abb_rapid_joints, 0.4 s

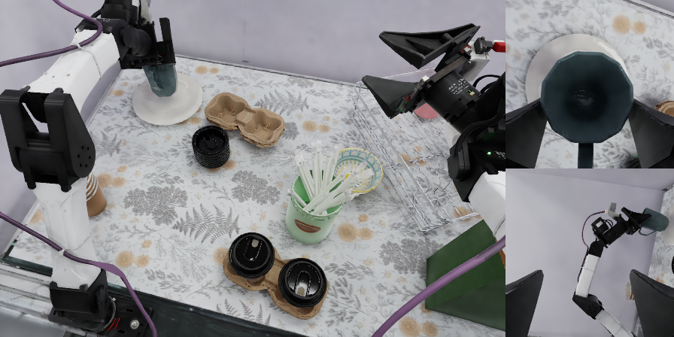R joints 6 92 70 29 -42 90, 434 -118 377, 66 74 10, 14 0 -99, 92. L joints 7 126 116 -33 -1 -10, 576 379 152, 72 11 -69, 27 -96 13, 82. Camera -31 -23 750, 51 13 -85, 24 -97 0
T_ROB_R: MoveAbsJ [5.6,91.6,70.4,29.0,-42.2,90.1], vmax, fine, tool0;
T_ROB_R: g_MoveTo 92.2;
T_ROB_L: MoveAbsJ [7.1,126.4,115.9,-33.1,-0.9,-10.3], vmax, fine, tool0;
T_ROB_L: g_MoveTo 82.3;

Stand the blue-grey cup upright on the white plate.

T_ROB_R: MoveAbsJ [2.5,92.7,68.3,25.2,-47.7,90.5], vmax, fine, tool0;
T_ROB_R: g_MoveTo 92.1;
T_ROB_L: MoveAbsJ [6.1,127.4,109.8,-24.6,-6.5,-6.1], vmax, fine, tool0;
T_ROB_L: g_MoveTo 42.1;
